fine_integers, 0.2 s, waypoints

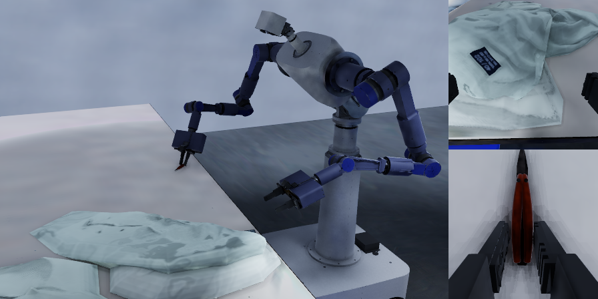R 482 -330 18, 41 41 -81, 70 -72 -1, 16. L 383 425 144, 94 -2 -35, -2 -100 -1, 82. Camera 1009 1675 837, -32 -88 -34, -94 34 0
48196,-32958,1757,-25815,-10449,-8199,1622,38291,42507,14420,25768,-296,17856,8200

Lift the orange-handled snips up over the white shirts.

48192,-32953,1763,-25813,-10455,-8175,0,38291,42522,14398,25778,-319,17855,8200
